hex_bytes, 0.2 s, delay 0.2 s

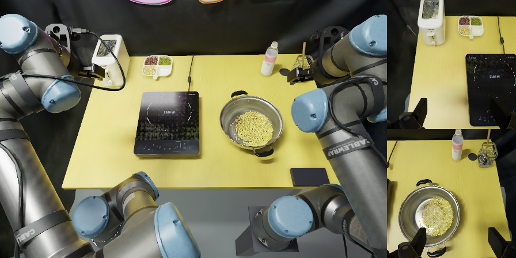R 340 558 522, 2 88 47, 100 -1 -2, 87. L -356 547 545, 0 87 49, 100 0 -1, 87. Camera 959, -2 85 53, 100 3 0

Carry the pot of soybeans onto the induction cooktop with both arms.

73A7B78897987E88F4000898A6F9407A67D28EC01C
